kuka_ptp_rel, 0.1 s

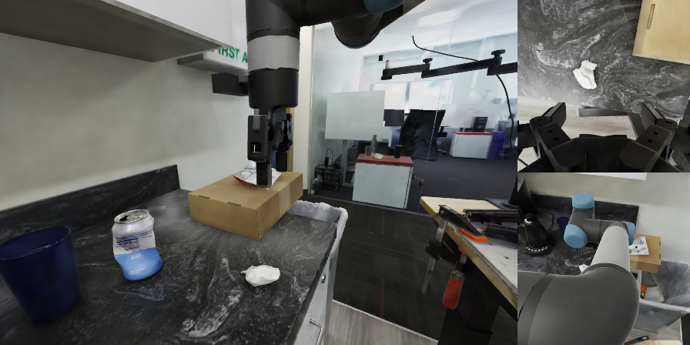R joints -188 -84 113 -118 -90 -4, 503 65 184, 0 0 -100, -8 -100 0, 85. Camera 419 393 287, 31 -91 -28, -95 -31 -3

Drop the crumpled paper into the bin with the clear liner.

PTP_REL {A1 1.08, A2 2.12, A3 0.83, A4 -3.17, A5 0.02, A6 -1.50}
